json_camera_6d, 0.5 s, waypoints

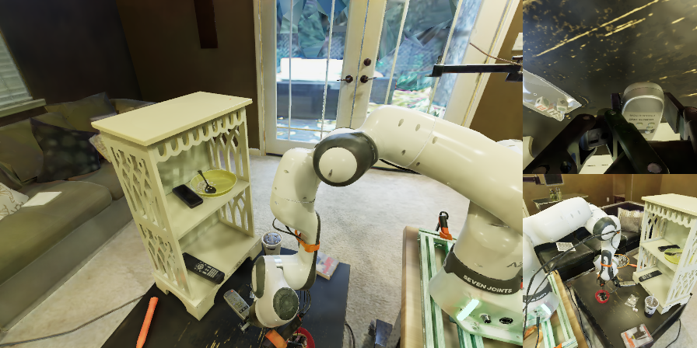R -38 505 892, -29 55 79, -74 40 -55, 40. Camera 968, -4 -86 -52
{"arm": {"position": [-0.038, 0.505, 0.892], "rotation": [0.611, 0.736, -0.292, -0.738, 0.396, -0.546], "gripper": 0.040}}

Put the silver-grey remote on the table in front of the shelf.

{"arm": {"position": [-0.036, 0.546, 0.912], "rotation": [0.604, 0.737, -0.304, -0.740, 0.376, -0.558], "gripper": 0.001}}
